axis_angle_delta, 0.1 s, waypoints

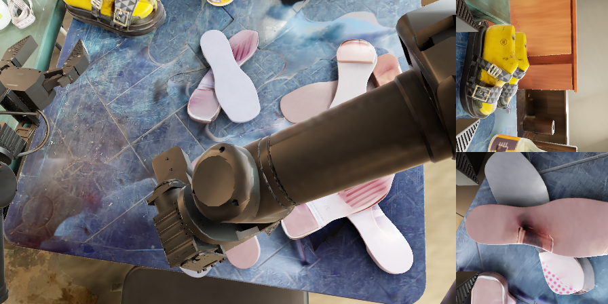R 190 -127 69, -7 -14 -99, 47 -88 9, 108. L 585 246 165, 96 -12 -26, -13 -99 -1, 108. Camera 158 -195 703, 31 14 -94, 4 -99 -14

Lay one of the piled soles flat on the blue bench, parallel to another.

right position: 0.1 0.1 -3.2; rotation: -0.86 0.08 -0.50 0.6
